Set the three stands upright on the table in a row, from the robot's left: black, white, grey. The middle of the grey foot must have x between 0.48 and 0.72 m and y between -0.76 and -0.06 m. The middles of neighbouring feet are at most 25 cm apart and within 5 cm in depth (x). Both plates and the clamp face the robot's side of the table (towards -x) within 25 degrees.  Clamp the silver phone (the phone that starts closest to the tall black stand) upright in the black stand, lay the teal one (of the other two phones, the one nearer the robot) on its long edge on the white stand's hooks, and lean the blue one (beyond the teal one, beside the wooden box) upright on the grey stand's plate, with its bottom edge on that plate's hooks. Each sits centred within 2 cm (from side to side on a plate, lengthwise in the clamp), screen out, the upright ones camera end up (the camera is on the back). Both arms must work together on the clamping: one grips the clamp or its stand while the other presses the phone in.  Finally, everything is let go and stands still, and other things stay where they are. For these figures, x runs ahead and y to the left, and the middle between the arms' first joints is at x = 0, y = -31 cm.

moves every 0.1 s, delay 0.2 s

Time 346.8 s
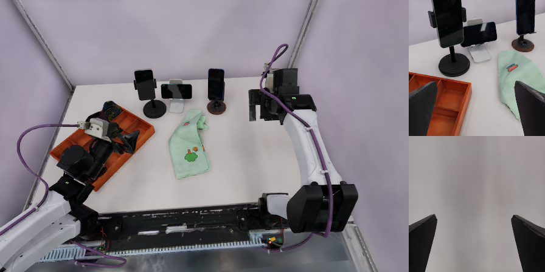C555 R549654379495572569600500507086 L431652363535492593594500465086

L499496500
L499496500
L500497500
L499498501
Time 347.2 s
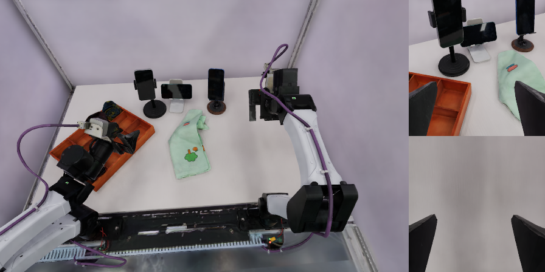C555 R549654379495572569600500507086 L431652363535492593594500465086

L499498501
L499497501
L500497500
L500497500
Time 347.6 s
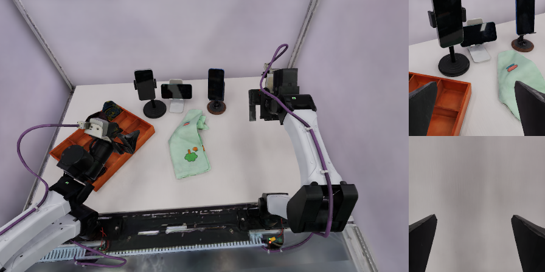C555 R549654379495572569600500507086 L431652363535492593594500465086

L500497500
L499497501
L499497501
L500497500
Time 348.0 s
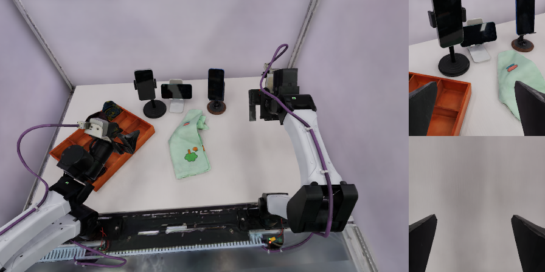C555 R549654379495572569600500507086 L431652363535492593594500465086

L500497500
L500497500
L500498500
L500497500
L500497500
L500498500
hold
L500498500
done
